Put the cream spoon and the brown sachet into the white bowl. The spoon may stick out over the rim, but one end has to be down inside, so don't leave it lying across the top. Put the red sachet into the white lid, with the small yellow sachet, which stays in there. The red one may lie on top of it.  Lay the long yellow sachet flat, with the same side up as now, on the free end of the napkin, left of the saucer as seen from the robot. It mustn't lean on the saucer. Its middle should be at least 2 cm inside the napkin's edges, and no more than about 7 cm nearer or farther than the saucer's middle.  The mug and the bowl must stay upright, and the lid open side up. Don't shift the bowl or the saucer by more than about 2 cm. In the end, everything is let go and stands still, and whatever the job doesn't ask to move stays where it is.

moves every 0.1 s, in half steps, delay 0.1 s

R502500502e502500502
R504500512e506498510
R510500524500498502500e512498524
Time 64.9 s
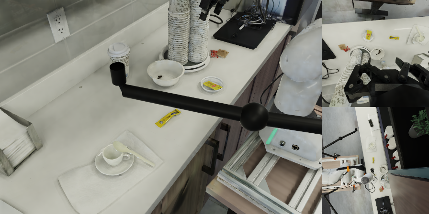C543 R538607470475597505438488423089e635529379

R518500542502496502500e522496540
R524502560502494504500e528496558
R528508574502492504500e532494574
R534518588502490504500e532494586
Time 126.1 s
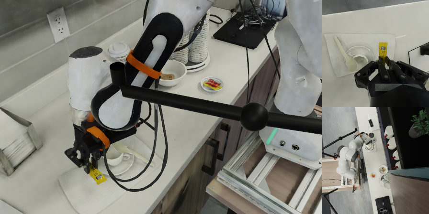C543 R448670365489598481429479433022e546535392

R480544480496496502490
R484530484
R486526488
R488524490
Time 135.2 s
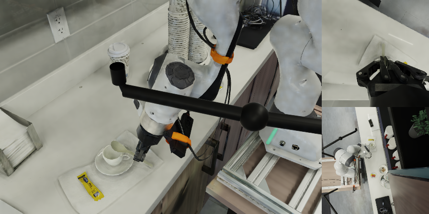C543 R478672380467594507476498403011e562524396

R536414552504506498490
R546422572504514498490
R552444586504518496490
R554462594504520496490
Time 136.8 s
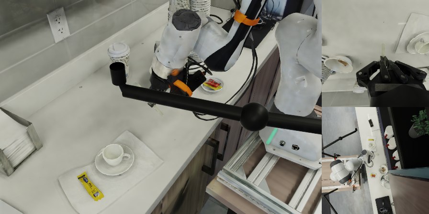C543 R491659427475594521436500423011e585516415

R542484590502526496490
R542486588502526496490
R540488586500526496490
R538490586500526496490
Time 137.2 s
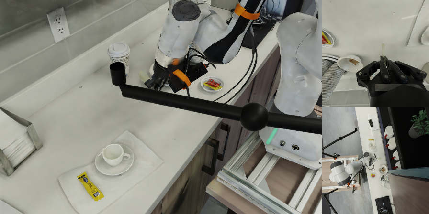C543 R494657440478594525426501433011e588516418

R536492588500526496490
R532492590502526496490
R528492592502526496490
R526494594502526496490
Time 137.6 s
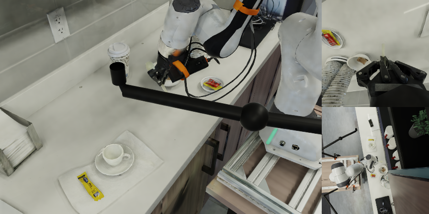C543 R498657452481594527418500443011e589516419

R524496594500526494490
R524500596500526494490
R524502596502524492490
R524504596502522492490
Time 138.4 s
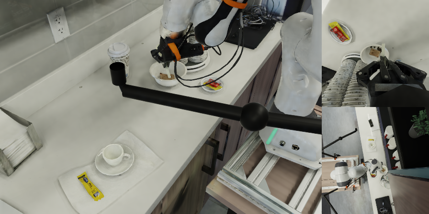C543 R503656479490594531405500468011e583517421

R516542578500504494490
R510558566
R508554544502496494490
R506558532502496494490
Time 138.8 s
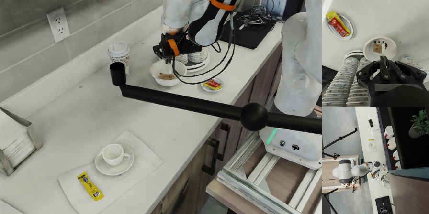C543 R505661488492595531404501472011e574519421

R500554520502496496490
R498552514
R500548512
R500534510498496496490
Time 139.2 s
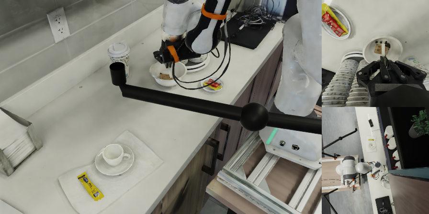C543 R505669490493594532404502472011e564523421

R500528510498496496490
R500522510
R500522508
R502524506
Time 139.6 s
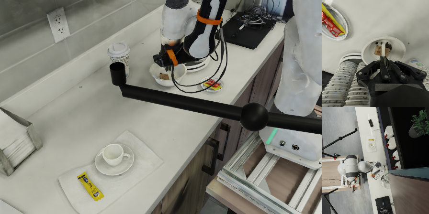C543 R504672491493594532404502473011e560525422

R502524506
R502524506
R502518504
R502514504
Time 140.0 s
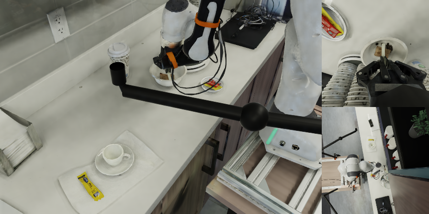C543 R504674491493594532404503473011e558526422

R502508502
R502506502
R502504502
R502504502
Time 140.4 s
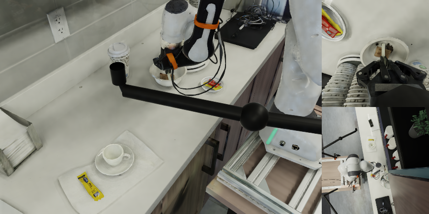C543 R504675492493595532404503472011e557527422

R502504502
hold
hold
hold
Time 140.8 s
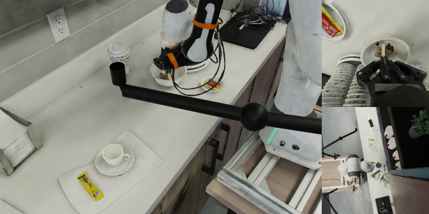C543 R505675492493595531404503471011e557527423

hold
hold
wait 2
R500498500500500500540
R500498500500500500540
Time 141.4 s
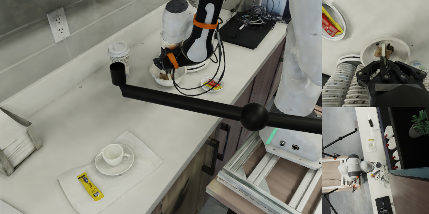C543 R505675492493595531404503471012e557527423

R500498500500500500540
R500498500500500500534
R502476492500500500524
R504452484500500500515
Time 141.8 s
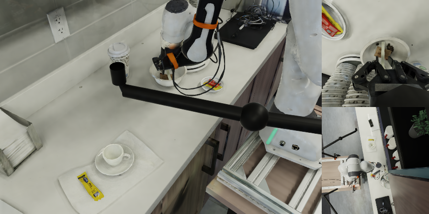C543 R504675492493595531404503471051e558526423

R508430476500500500505
R514416466
R522412454
R526412446
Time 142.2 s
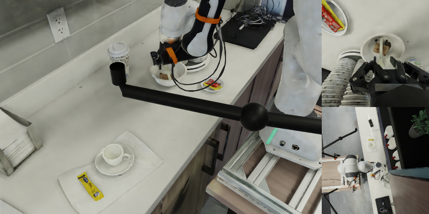C543 R503666492492594533405503469056e565523421

R530418438496504500500
R532422434496504500500
R536428428494504500500
R538432426494506502500
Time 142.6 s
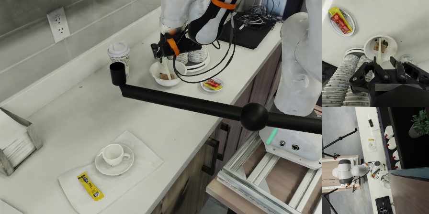C543 R505655486493594533405504468056e582518421

R532452440496504502500
R524470454
R520486470
R518496480
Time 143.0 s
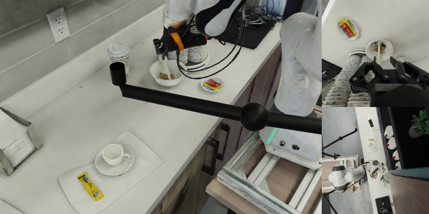C543 R507649480491595531405502468056e595516423

R516500486
R516500488500506498500
R512500490
R506498492
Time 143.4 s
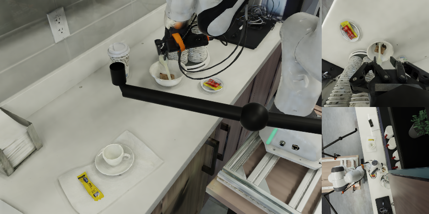C543 R508649479493595531405503470056e597516423

R502498494
hold
hold
hold
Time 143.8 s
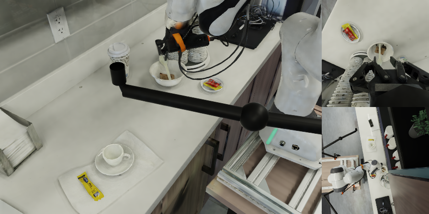C543 R509649478493595531404502471056e598516423

hold
hold
hold
hold
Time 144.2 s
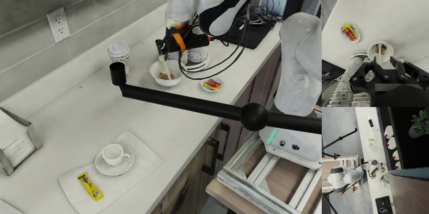C543 R509649478493595531404502471056e598516423

hold
hold
hold
hold
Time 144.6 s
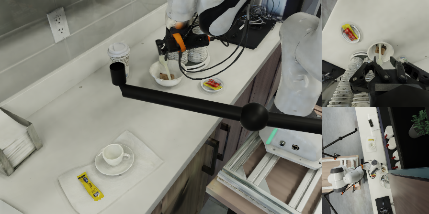C543 R509649478493595531404502471056e599516423

hold
hold
hold
hold
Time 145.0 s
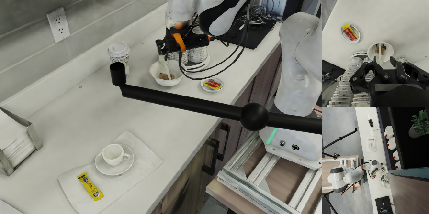C543 R509649478493595531404502471056e598516423

hold
hold
hold
hold
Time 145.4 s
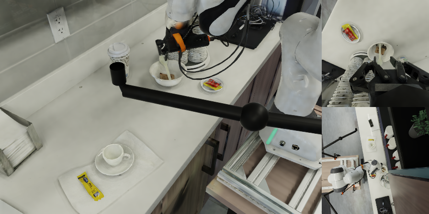C543 R509649478493595531404502471056e598516423

done
